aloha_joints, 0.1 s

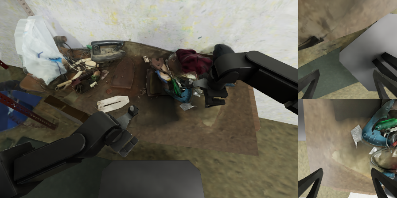R joints -44 42 61 -91 -52 48 83, 497 -212 172, 1 0 -100, 100 0 1, 85. L joints 13 -36 -61 124 26 26 -89, 342 119 142, 11 -10 -99, -66 -75 0, 93. Torso joints 120. Base. Camera 219 23 633, 50 -1 -87, 0 -100 1
[0.229, -0.624, -1.063, 2.156, 0.447, 0.446, -1.548, 0.93, -0.773, 0.728, 1.062, -1.587, -0.914, 0.845, 1.456, 0.85, 0.120, 0.000, 0.000, 0.000]

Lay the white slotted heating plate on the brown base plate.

[0.229, -0.623, -1.062, 2.156, 0.447, 0.446, -1.548, 0.93, -0.773, 0.728, 1.061, -1.587, -0.913, 0.845, 1.456, 0.84, 0.120, 0.009, 0.004, 0.000]
